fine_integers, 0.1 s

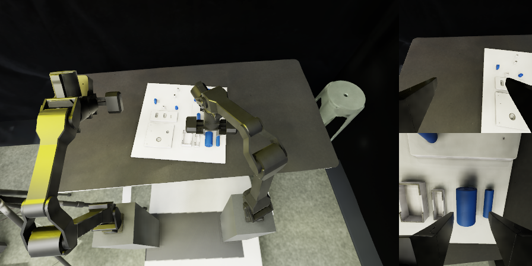R 296 -122 69, 3 -1 -100, -12 -99 1, 43. L 352 246 265, 75 -1 -66, -2 -100 -1, 86. Camera -115 -49 865, 47 -3 -88, -8 -100 0
29556,-12184,6943,31293,-1809,447,4298,35164,24581,26479,28585,-349,12940,8600

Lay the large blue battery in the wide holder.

29537,-11980,6527,31271,-1778,310,4366,35165,24579,26483,28584,-350,12942,8600
